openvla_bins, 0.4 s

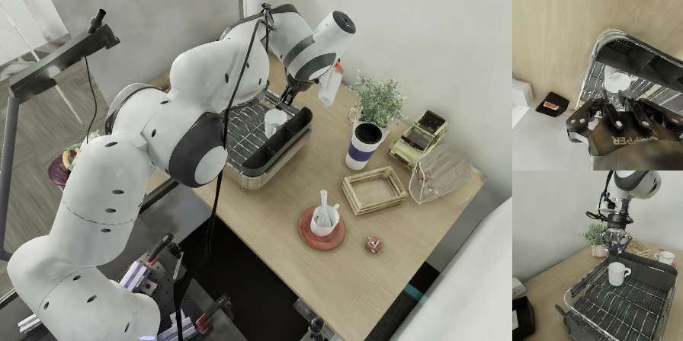R 80 -213 1045, -34 35 87, -36 81 -46, 33. Camera 1168, 0 -53 -85

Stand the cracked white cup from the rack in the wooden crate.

124 121 133 125 127 123 95
